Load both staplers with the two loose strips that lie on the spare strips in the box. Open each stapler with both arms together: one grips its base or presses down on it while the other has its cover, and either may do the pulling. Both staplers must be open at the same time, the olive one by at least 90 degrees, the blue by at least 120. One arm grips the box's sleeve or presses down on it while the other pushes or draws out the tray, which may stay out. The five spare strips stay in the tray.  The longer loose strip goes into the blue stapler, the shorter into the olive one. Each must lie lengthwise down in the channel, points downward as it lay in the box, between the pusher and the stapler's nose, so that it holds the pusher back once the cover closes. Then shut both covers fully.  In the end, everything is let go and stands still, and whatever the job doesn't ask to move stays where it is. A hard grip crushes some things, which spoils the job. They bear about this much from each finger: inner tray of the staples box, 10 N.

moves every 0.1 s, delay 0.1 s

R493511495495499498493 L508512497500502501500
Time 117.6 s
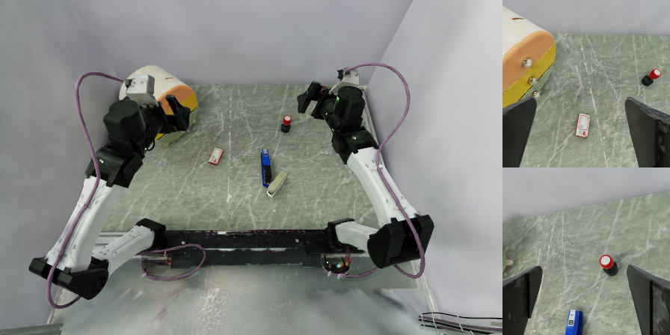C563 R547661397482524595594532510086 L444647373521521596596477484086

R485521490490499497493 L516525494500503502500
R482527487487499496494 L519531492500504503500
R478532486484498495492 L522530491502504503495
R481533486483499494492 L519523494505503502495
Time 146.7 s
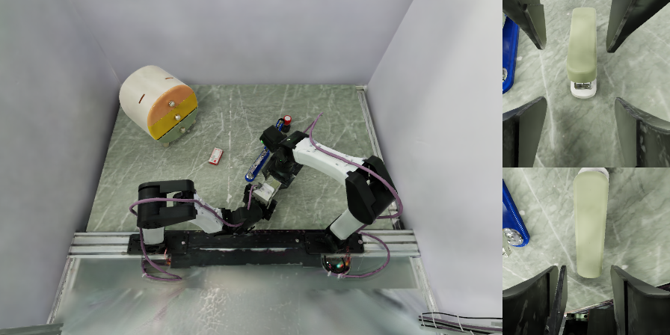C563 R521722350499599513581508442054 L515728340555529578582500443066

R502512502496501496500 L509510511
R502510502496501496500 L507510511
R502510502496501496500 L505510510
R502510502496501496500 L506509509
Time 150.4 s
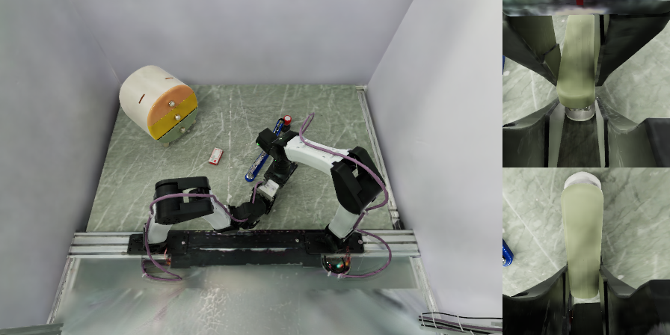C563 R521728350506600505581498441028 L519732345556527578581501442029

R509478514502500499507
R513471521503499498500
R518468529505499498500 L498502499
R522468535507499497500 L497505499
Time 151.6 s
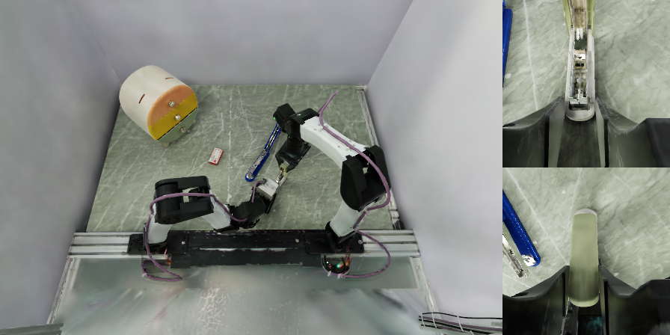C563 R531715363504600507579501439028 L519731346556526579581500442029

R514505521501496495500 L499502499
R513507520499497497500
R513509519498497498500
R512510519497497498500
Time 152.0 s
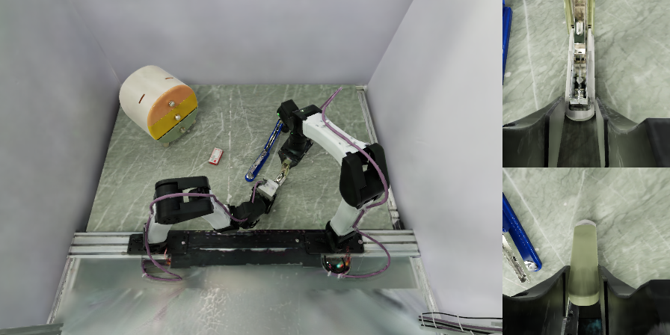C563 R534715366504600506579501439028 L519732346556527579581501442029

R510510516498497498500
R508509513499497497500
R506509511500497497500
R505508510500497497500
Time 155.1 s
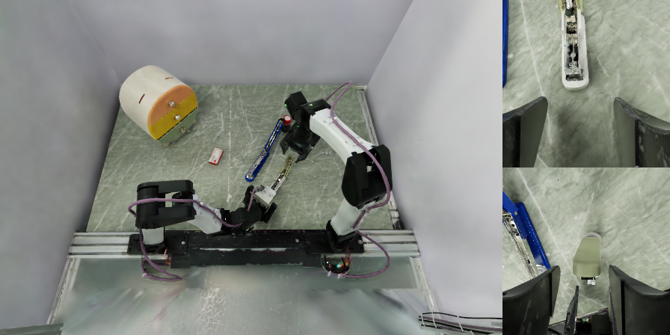C563 R536708372501598518581510442050 L514726336559532574577504437064

R510469485507488492500 L462466495491489501500
R511477483504487489500 L460477502490488503500
R505481481504485487494 L458489516489488505500
R500482482505485487494 L459498528489488507500
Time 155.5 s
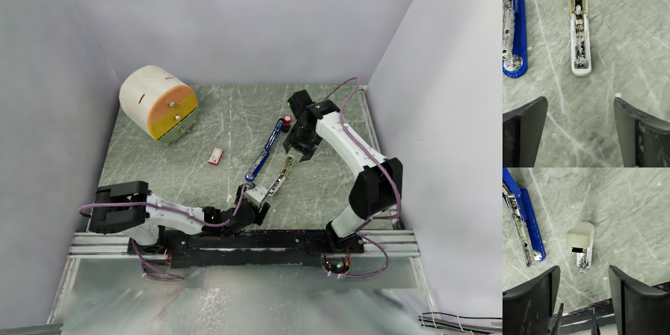C563 R538702366504598521587507450049 L505716332557539573579499439064

R497481482506485487495 L459501537487489507500
R499483488506489490500 L473496527491492503500
R496487492506490490500 L480491526491494501500
R491490495507490489500 L485488529491495500500
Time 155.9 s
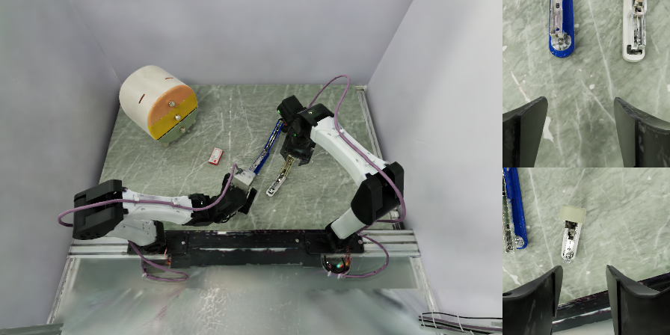C563 R536700361510596524593500462044 L492719340545553572584502446064

R484493494507487488500 L482486538489494500500
R487493497506490490500 L488483534493494498500
R487495502506491490495 L489482532494497499500
R486498506506492488495 L490484533493498501500
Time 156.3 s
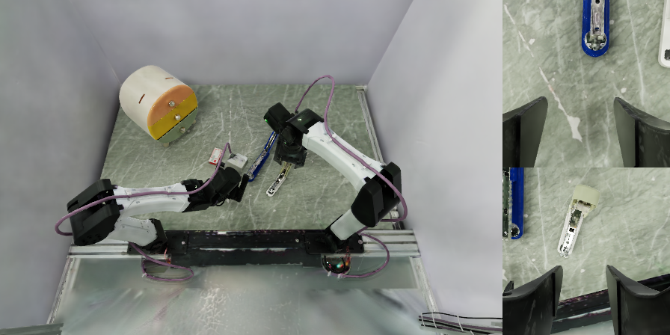C563 R531699358514594530596494474043 L485720349538564567588498452064

R481501505507489487500 L485483542492497502500
R484500505506491489500 L489483538496496501500
R485500506506491489500 L489489535494498503500
R484498509507491489500 L487493534493499504500
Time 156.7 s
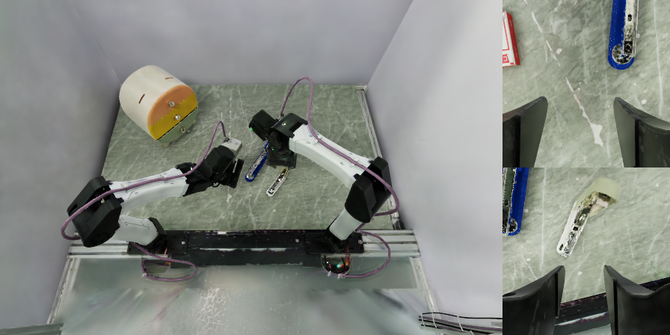C563 R525701357519592533598486483040 L479717358533572562590497456064

R478499509508488488500 L484491544491498504500
R483500506506490490500 L486490541495497503500
R484500507506490489494 L488491539495498503500
R484499509507490489494 L489492538494499504500
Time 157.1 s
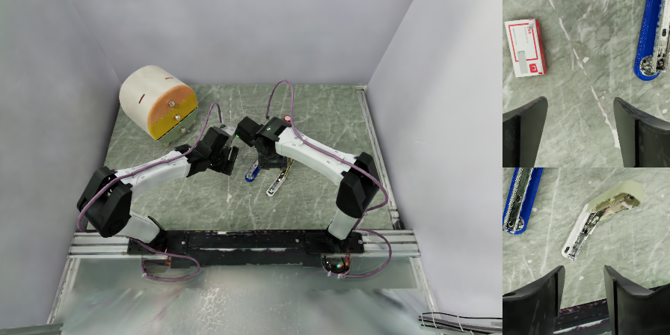C563 R519703357523590538597478493039 L474717368527580554591496460064

R478499510508488488495 L485491547492497505500
R483500507507490489500 L486491542496496504500
R483500507507489489500 L487493541495497505500
R483499509507489489500 L489496540493498506500
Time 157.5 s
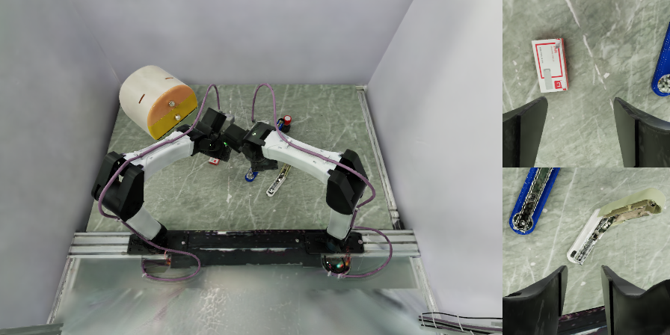C563 R514706357526586543595470502035 L469716378522586546593496463064

R478499510508487488500 L489496551491497506500
R482498509507489490500 L489497543495496505500
R481500508507488488494 L490512532493496506500
R478500509508486487494 L495524523491497507500
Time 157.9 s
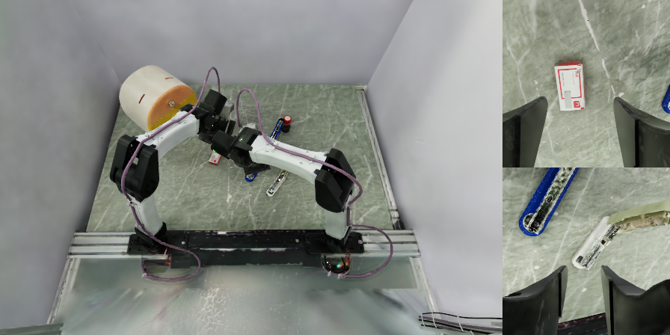C563 R508708358528583548592462511033 L467717389517591537594497466064

R477499510508487487500 L499524524493497506500
R473503509508484484500 L500519521496498504500
R470504510509482483500 L496506513500498503500
R467504512510480481495 L497494514504498501500
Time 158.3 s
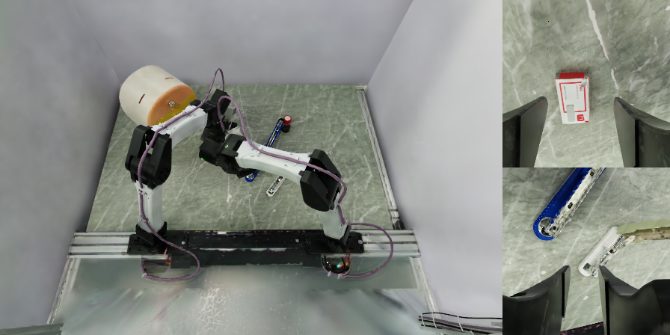C563 R499710359529578555585452522029 L468725390511596526594498466064

R464505512510478480495 L499491518506498500500
R463505513510477480493 L498492518506498500500
R464504514511477480500 L498492518506498500500
R463503516511477480500 L498494516506498500500
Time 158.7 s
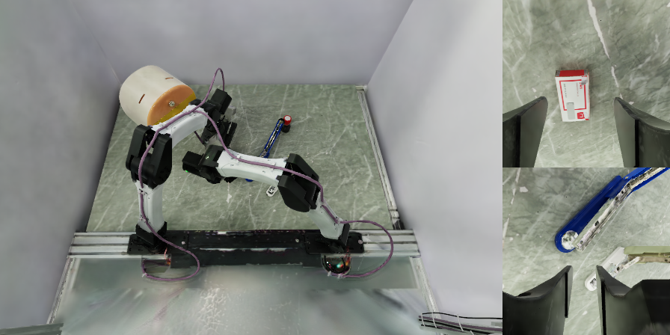C563 R489716360529570565570438536022 L469723392512595528594498467064

R461503517512477481500 L497498512504498501500
R459504518512477481500 L498501507503499501500
R460505518512477481500 L500502505
R459505520512477481500 L501501504
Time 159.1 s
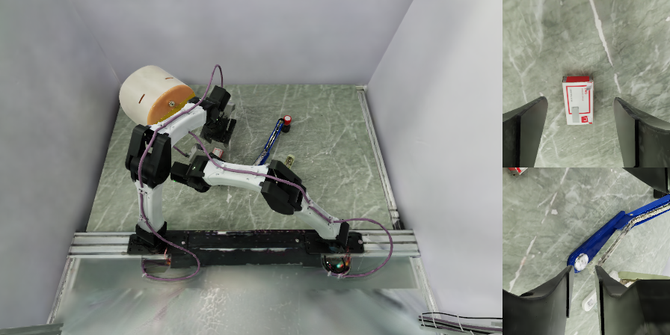C563 R479720363526562574548425546022 L468722394512594531595499468064

R458504520512477482500 L500502502
R459503520512478483500
R463501518511480485500
R467499516511483488500
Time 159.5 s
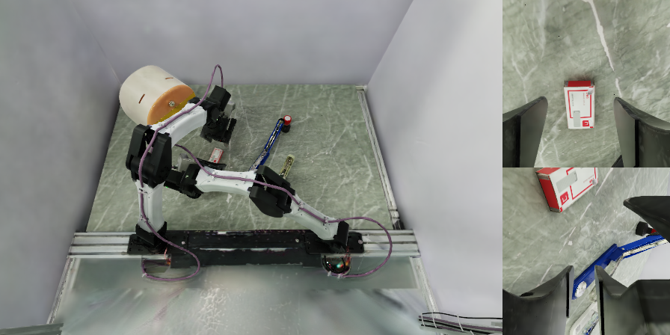C563 R470725368519555581525417550022 L468723395511594532595499468064

R474495512509488492500
R476494510509490494500
R479494508508492495500
R480496507508492495500
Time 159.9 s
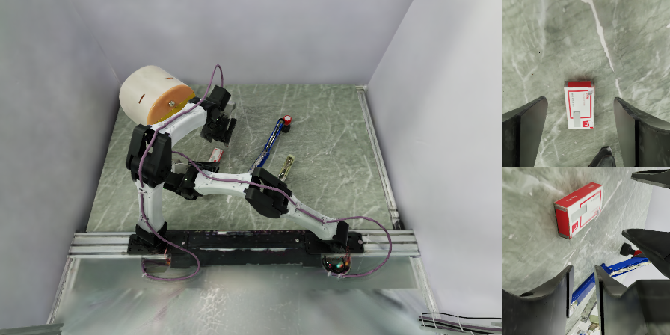C563 R465726370514552584513415550022 L468723395511594532595499468064

R481496506508493496500
R482496505508494497500
R483497504508494497500
R484500504507495496500
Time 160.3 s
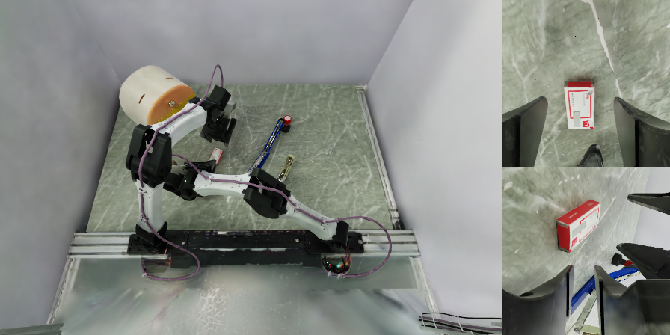C563 R461727372510549587506413549022 L468723395511594532595499468064

R486500503506496496500
R490500501506497497500
R492497500506499499500
R492493500506499501500
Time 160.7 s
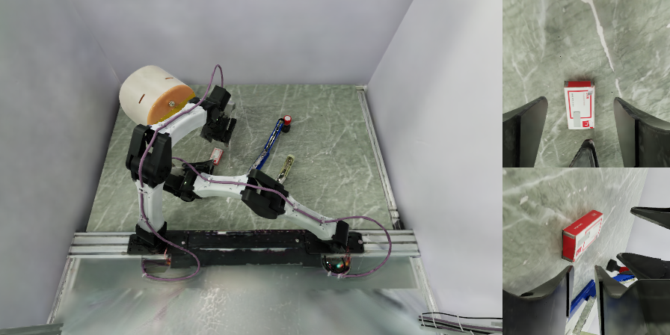C563 R460728373509548587500412548022 L468723395511594532595499468064

R494493500506500501500
R494494500505500501500
R496495499505500501500
R497497499503501501500
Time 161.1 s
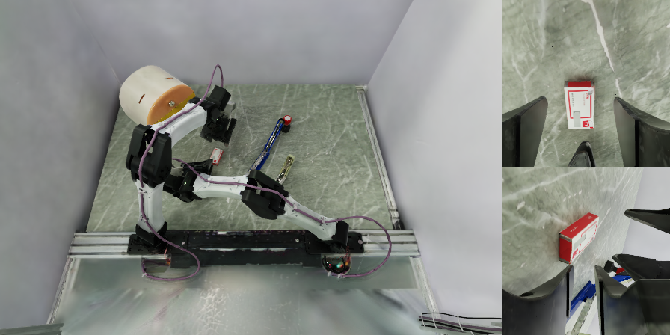C563 R459727373508545589501411545022 L468723395511594532595499468064

R498498500
hold
hold
R502501501
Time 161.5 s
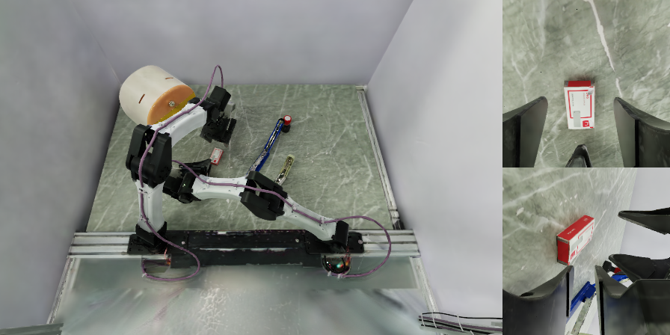C563 R458727373508543590501410543022 L468723395511594532595500468064

hold
hold
R502501500
R502501500
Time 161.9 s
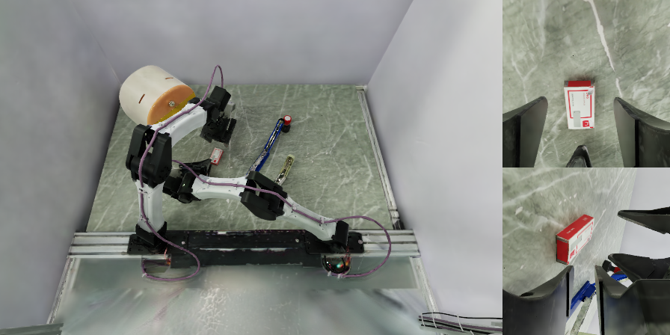C563 R458726373508543590501410544022 L468723395511594532595500468064

hold
hold
hold
R501506503 L499504498499500500500
